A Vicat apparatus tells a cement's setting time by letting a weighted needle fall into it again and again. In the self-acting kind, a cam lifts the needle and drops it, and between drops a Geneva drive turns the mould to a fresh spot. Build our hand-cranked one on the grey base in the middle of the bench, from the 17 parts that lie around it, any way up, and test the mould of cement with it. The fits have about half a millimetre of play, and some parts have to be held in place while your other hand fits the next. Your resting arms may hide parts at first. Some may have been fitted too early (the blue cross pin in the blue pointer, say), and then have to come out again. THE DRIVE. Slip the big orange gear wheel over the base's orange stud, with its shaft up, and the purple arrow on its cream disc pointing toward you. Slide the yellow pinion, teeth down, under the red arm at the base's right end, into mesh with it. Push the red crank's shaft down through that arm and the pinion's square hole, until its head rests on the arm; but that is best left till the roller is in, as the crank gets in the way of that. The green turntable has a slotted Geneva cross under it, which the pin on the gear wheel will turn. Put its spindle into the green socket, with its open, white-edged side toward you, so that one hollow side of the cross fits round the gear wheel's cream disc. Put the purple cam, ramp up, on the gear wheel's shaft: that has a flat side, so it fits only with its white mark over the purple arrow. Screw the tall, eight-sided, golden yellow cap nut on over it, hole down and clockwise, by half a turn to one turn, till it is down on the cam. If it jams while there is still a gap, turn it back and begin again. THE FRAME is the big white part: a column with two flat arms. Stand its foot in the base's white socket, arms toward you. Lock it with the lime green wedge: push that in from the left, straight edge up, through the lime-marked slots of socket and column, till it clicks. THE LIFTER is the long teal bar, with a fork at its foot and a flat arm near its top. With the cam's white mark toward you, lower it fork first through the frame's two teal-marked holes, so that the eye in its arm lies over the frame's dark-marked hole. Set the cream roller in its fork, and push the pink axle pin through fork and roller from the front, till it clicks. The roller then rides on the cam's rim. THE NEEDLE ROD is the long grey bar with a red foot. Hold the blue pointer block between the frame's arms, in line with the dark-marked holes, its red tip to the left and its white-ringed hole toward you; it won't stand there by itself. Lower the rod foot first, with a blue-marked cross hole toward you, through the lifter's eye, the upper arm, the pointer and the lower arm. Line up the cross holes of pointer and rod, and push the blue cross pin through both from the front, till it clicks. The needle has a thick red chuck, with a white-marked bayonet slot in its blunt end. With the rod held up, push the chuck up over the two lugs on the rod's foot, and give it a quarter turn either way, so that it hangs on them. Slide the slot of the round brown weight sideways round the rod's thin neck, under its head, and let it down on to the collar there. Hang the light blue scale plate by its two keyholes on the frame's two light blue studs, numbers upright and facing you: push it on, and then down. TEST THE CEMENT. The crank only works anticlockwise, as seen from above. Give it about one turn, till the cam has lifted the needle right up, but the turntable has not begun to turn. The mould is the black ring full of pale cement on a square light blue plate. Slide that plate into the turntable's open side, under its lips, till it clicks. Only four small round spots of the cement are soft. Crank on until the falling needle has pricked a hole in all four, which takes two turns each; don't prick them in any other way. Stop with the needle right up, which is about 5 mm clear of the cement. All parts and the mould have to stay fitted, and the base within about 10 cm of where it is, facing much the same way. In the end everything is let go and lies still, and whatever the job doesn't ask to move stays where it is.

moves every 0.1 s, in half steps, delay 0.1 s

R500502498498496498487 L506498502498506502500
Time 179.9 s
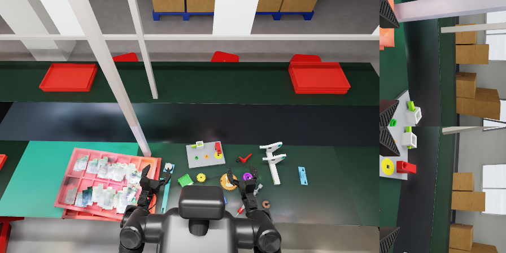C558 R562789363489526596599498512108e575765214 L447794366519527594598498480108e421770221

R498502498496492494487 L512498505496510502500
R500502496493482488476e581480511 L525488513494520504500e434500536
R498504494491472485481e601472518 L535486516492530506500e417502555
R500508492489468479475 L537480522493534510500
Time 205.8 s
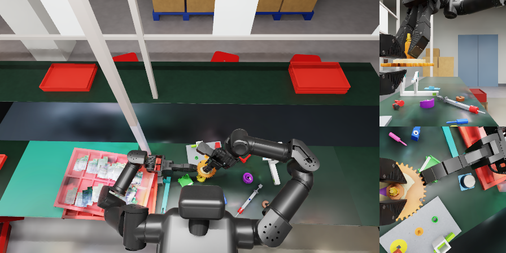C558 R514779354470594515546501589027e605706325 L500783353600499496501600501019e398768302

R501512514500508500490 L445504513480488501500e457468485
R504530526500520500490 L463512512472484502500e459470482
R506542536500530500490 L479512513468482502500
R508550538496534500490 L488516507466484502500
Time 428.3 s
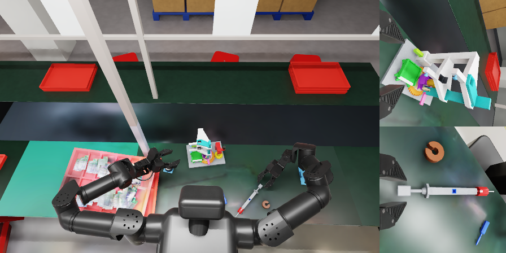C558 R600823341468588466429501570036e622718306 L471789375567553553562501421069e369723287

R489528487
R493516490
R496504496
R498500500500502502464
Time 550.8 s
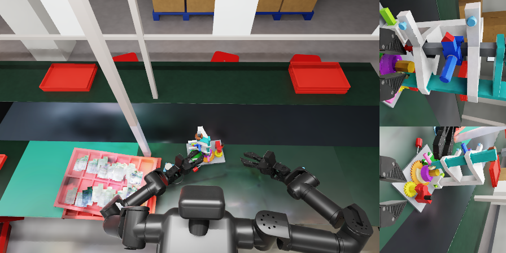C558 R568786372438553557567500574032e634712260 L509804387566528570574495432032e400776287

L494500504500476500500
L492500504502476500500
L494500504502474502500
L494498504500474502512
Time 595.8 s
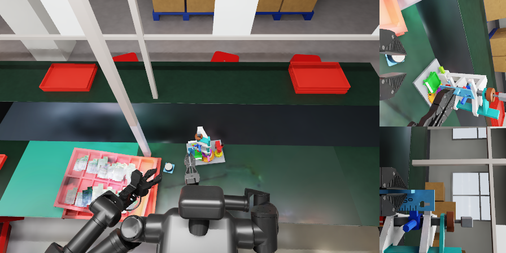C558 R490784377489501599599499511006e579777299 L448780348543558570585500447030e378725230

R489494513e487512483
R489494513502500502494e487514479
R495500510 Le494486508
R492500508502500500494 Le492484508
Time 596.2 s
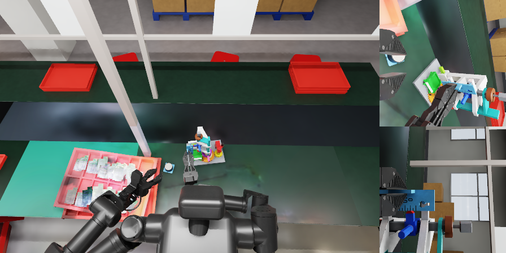C558 R488783379489499599599499511006e577778297 L448780348543557570585500448030e378724230

R494498504
R496496502
R496496500
R496496500e498504492
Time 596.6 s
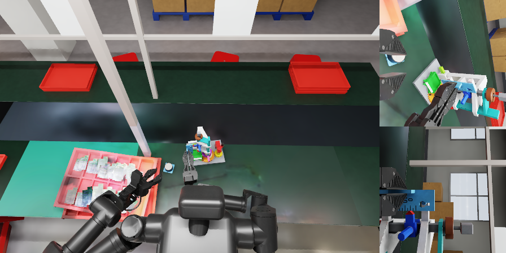C558 R487783380489499599599499511006e576778297 L448780348543558570585500447030e377723231

R498496500
hold
hold
hold
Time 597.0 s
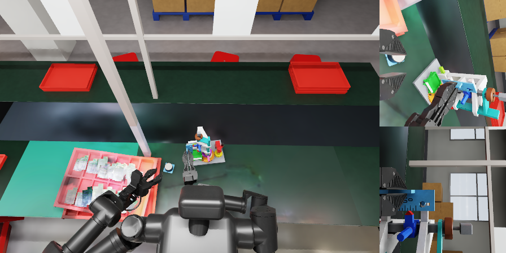C558 R487783380488498599599499512006e576779297 L448780347543558570585500447030e377722231

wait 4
R498502504
R496502508
R499502510498502500494
R499502510
R500502508
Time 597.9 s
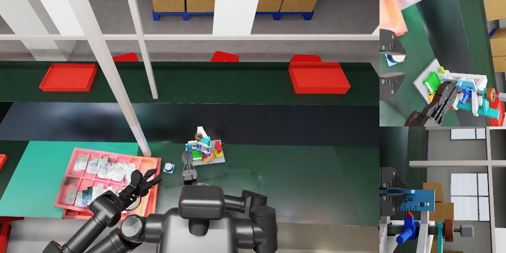C558 R487783381488499599599499512006e575779297 L448780348543558570585500447030e377722231

R502502504e499504490
Re499504490
hold
hold
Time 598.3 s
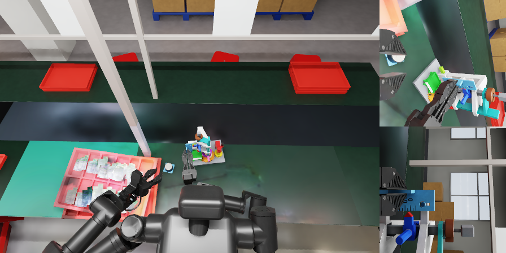C558 R487783382489499599599499511006e575780296 L448780348543558570585500447030e377722231

hold
R500500506
R499500510
R499500514
R499500514
R497500510
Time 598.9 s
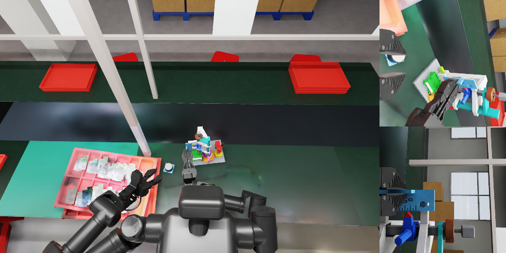C558 R486783384489499599599499511006e574779296 L448780348543558570585500447030e377722231

R498500504
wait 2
R498500504
R498500506498502500494
R498500504
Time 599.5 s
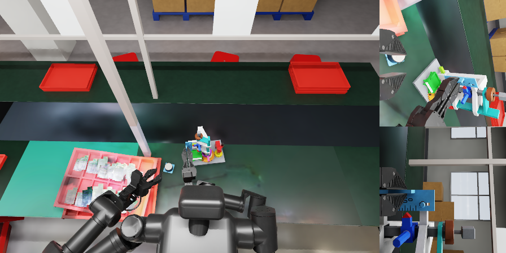C558 R486783385489499599599499511006e574779297 L448780348543558570585500447030e377722231

R500500502
R502504500
R502506500
R502508500
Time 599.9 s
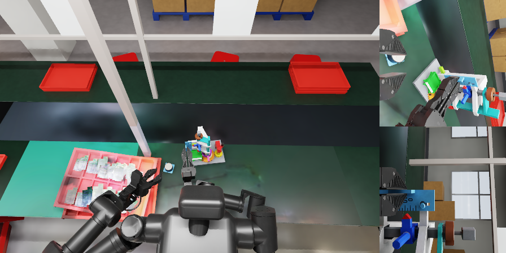C558 R486783385490500599599499510006e573779297 L448780348543558570585500447030e377722231

R502510498
R500510498
R500510498
R498510498
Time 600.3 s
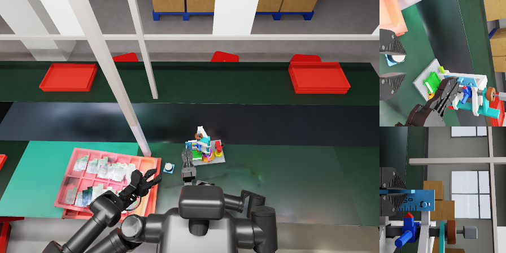C558 R486784386490499600600499510006e573780297 L448780348543558570585500447030e377722231

R498508498
R498508498
R498508498
R498508498
R498508498
R500508498
R500508498
R498508498
R498508498
R500508498
R500508498
R498508498
R498508498498500500514
R500508498498500500510
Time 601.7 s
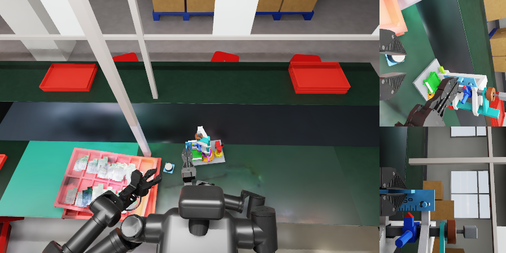C558 R486784386490499600600500510006e573780297 L448780348543558570585500447030e377722231

R500506498498500500508
R502496500
R502496500
R502496500
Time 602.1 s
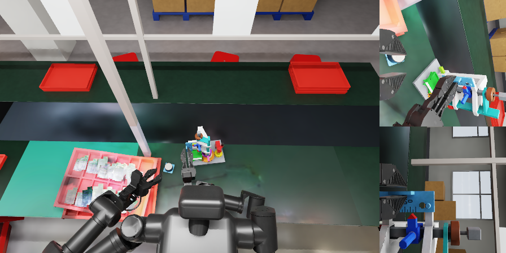C558 R486786385490500600600500510015e573780296 L448780348543558570585500447030e377722231

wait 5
R502500492 L502508504500496500508
R503500482 L504514506502490500508
R516502459496494498500 L513530509502480500513
R531500442494490496500 L519542513502472498510
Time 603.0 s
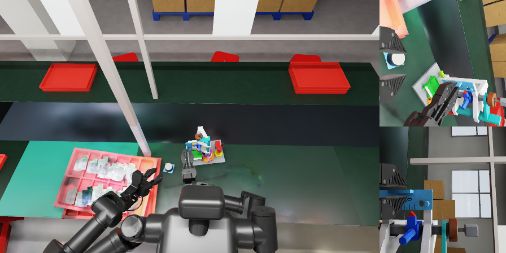C558 R487785384491500600600500509015e573780296 L448781349540557572587501451036e377723232

R526502460496492496500 L522530503500484496506
R535502474492488496500 L518530501498486496510
R553498477486482493500e595466482 L513532511502478500508
R567494476485480491500 L518538507500478498506e473522592
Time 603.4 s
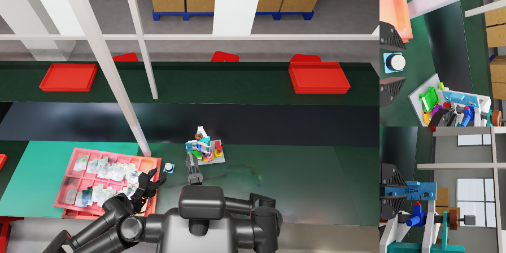C558 R492785375484505599599498517015e585778293 L450788352527556579594502467046e373728240

R569492478488480495500 L520540505500478498510e475518618
R571494480488482493500 L518542507500478500509
R573494482488482493500 L518544507500480498506
R541492490494488496500 L508528506500486500500
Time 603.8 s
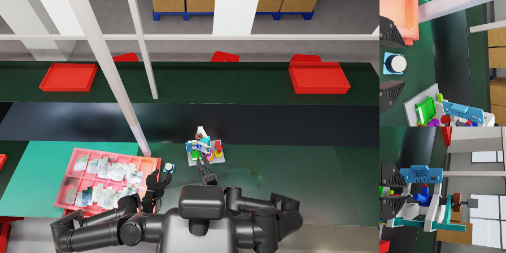C558 R506785371470517594595496531015e607766288 L453794354513554583599501484057e369733263

R546496495494490494500 L516526507502484498508e542598463
R556498493488484495500 L515526513504478498508e560612456
R578496497490484493500 L517536513500476498506
R548496499494490494500 L513520509500486498500
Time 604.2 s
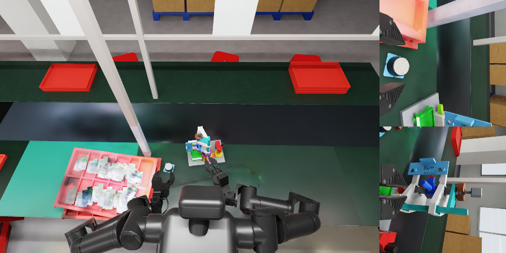C558 R517784368460525588591496542015e621751284 L454801356501553585600502498064e377752258

R550500503494492494500 L513520509502488498500
R558500501490486495500 L511530511502480500500
R580502505489486491500 L517540509500476500500
R550498505496492494500 L514524507502486500500
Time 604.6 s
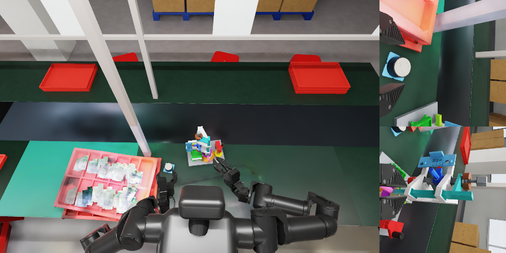C558 R530784368452533581585496552015e630732278 L455807358487552584599502514066e390768253

R551500509496492494500 L514524507502486498500
R558504507490486497500 L511530511502480500500
R583504515490488493500 L517538511500478498500
R553502511496494494500 L512522507500486498500e563532480
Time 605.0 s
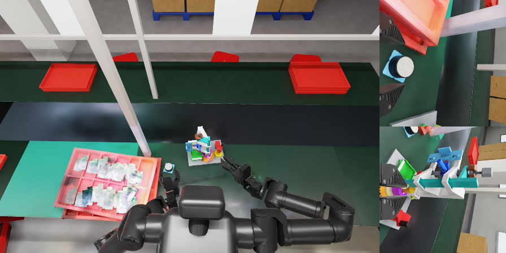C558 R541785368446540574580497560015e634719272 L457813360476551583596501527066e402777252

R553500511496494494500 L512522507502486500500e569530478
R558504507490486497500 L509532510502478500500
R577502517492488492500 L513538509500478500500
R553500513496494494500 L512522507500486500500
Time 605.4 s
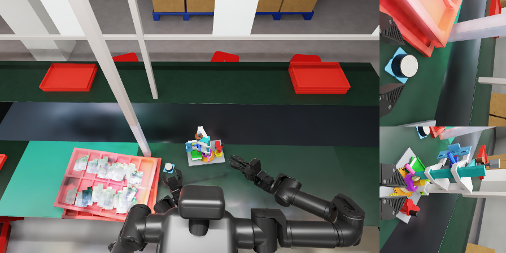C558 R550786369441545568575498566015e634710269 L459817362466550580592501539066e415783249

R543500509496494496500e499494486 L508508504e533508490
R536502506494492498500e499498486 L504500502e521502485
R541500512498496496500
R531500508498496498500
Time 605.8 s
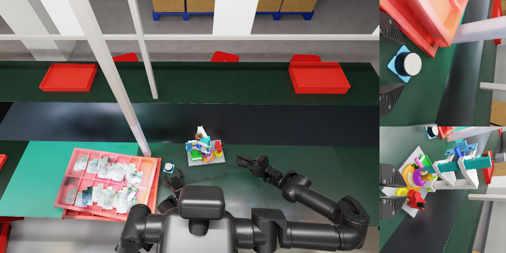C558 R560786371439550561570499571015e634707266 L460820363461550577590501544066e423786248

R524504505496496498500 L502498502
R522502505
R518500505498498498500
R516500503
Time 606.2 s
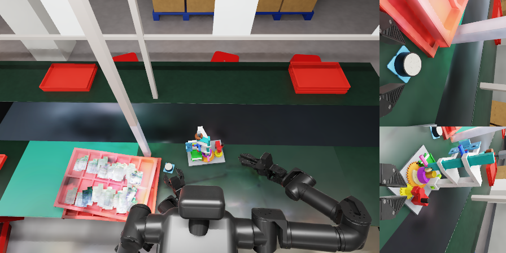C558 R565787371438552559568500573015e634706265 L460820363461550578590501544066e423786248

R516498505498498498500
R516500503498496498500
R512498503 Le508500492
R506500502 Le508500492
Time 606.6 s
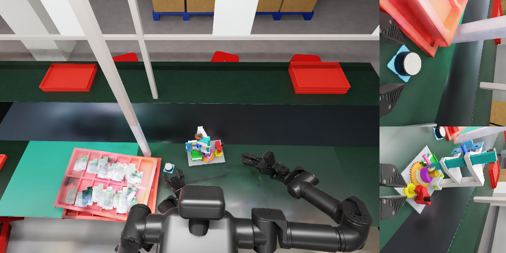C558 R567787372437553557567500574015e634706265 L460820363461550578590501544066e423786248

hold
hold
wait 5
L498500506
L495502512
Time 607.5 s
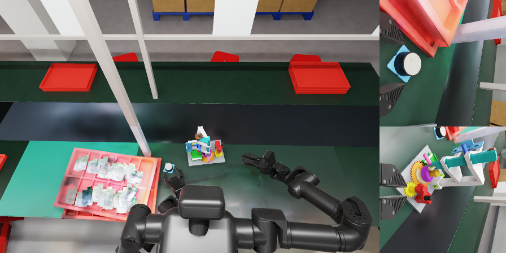C558 R568787372437553557567500575015e634706265 L460820363461550578590501544066e424786248

L486506529
L480512541
L478512541
L480514535
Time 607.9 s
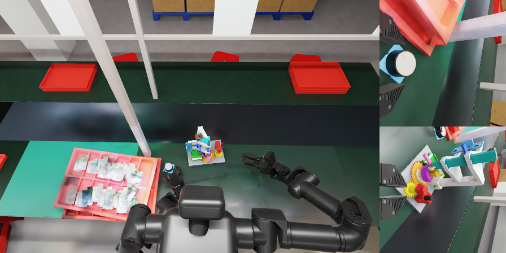C558 R568787372437553557567500575015e634706265 L457822369462550578590501544066e424787251

L484514529
L486514527
L493508516
L496502506
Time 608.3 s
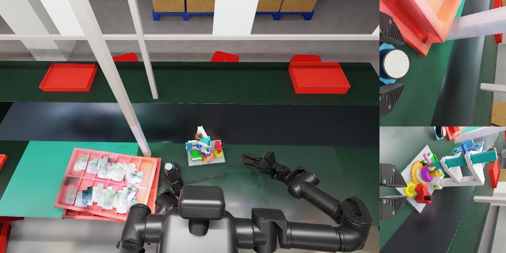C558 R568787372437553557567500575015e634706265 L455824374462550578590501544066e424787254

L500500502500498498460
L500500500500498498460
L498500500500500500460e490500507
L498500500500500500460e490498507
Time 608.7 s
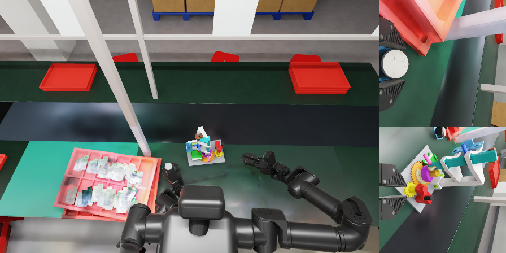C558 R568787372437553557567500575015e634706265 L454825375461550577590500545053e424788254

L502500500500500500460
L502500500500500500460
L502494500
L502488500
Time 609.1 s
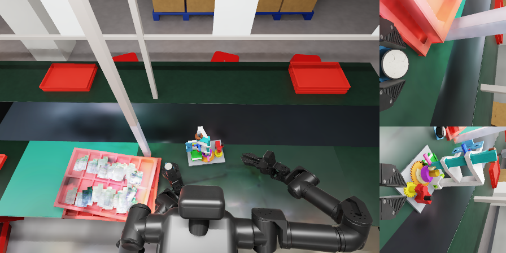C558 R568787372437553557567500575015e634706265 L454825375461550577589501545053e423788255

L506474500
L508462500
L510450501
L510444501
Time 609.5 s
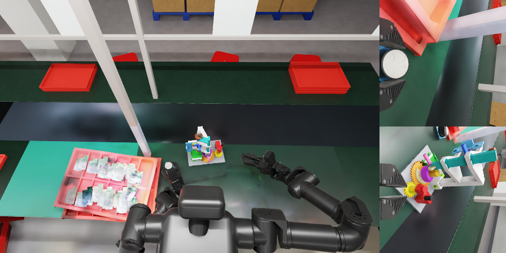C558 R568787372437553557567500575015e634706265 L455819374461550577589501545053e423788255

L506462504
L502484504
hold
hold
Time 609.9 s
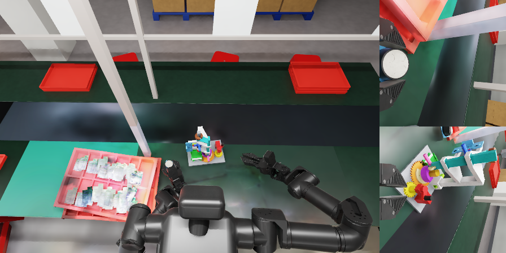C558 R568787372437553557567500575015e634706265 L456814374461550577590501544053e423788256

L504498500500504500490
L510496499500510500490
L522496499500520500490
L532496496500530500490
L538494494500534500490
